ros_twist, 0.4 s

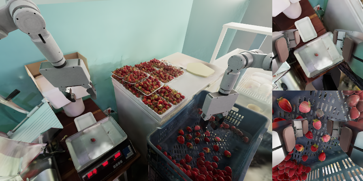R 553 -444 182, -3 -7 -100, 19 -98 6, 60. L 603 299 393, 37 5 -93, 14 -99 1, 102. Base. Camera 60 0 874, 78 1 -62, 1 -100 -1

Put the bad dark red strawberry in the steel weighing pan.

right_twist: {linear: {x: 0.003, y: 0.006, z: -0.034}, angular: {x: 0.00, y: 0.00, z: 0.00}}
right_gripper: {position: 0.054}
left_twist: {linear: {x: 0.000, y: 0.000, z: 0.000}, angular: {x: 0.00, y: 0.00, z: 0.00}}
left_gripper: {position: 0.101}
cmd_vel: {linear: {x: 0.000, y: 0.000}, angular: {z: 0.000}}
